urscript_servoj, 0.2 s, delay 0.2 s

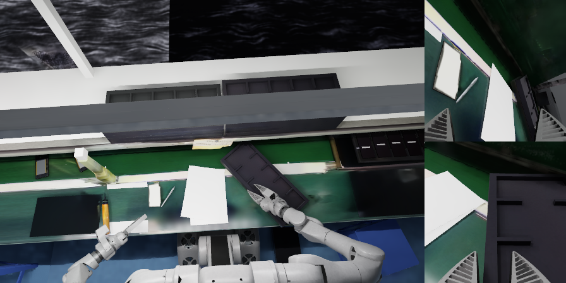R joints -71 -72 -59 -102 46 10 -4, 406 -195 77, 62 48 -63, 63 -78 3, 39. L joints 108 54 -1 -60 -80 22 -69, 271 383 138, 67 -66 -34, -1 -47 88, 104. Camera 52 24 1540, 40 -1 -91, -5 -100 -1
servoj([-1.2445, -1.2641, -1.0372, -1.7821, 0.8098, 0.1756, -0.0770]) # right
rq_move(173) # right
servoj([1.8851, 0.9364, -0.0154, -1.0531, -1.3986, 0.3811, -1.2104]) # left
rq_move(34) # left

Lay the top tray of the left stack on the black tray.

servoj([-1.2854, -1.3960, -1.0297, -1.9139, 0.8539, 0.1912, -0.1139]) # right
rq_move(171) # right
rq_move(33) # left
